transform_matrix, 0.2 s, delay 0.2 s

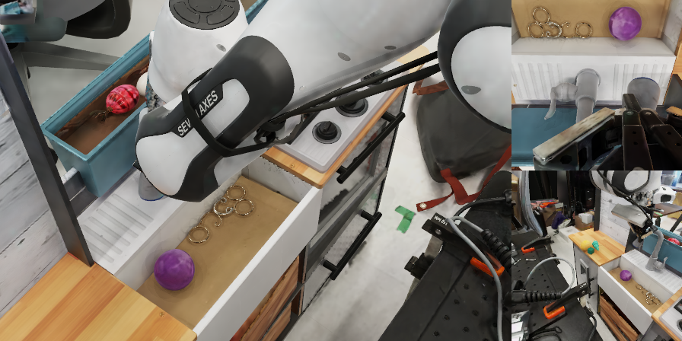R 705 14 172, 26 2 -97, -8 100 -1, 0. Camera 228 402 970, 38 -46 -80, -77 -63 0
matrix: -0.963 -0.080 0.258 0.705 -0.079 0.997 0.015 0.014 -0.258 -0.005 -0.966 0.172; gripper: 0.000

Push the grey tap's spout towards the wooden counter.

matrix: -0.966 -0.066 0.248 0.713 -0.064 0.998 0.016 0.025 -0.249 0.000 -0.969 0.171
